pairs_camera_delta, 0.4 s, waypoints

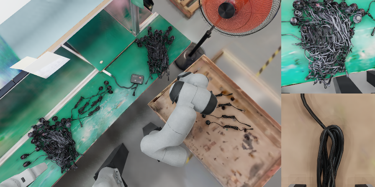R 445 -48 1226, -1 16 99, -40 -90 15, 47. L -564 431 732, 0 11 99, 81 -59 7, 78. Camera 1246, 0 -16 -99

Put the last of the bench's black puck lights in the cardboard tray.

R: position x=-8 y=+0 z=-150 rotation rx=+0.0 ry=+0.2 rz=+0.0 grip=+1 | L: position x=+0 y=+0 z=+0 rotation rx=+0.1 ry=-0.1 rz=+0.0
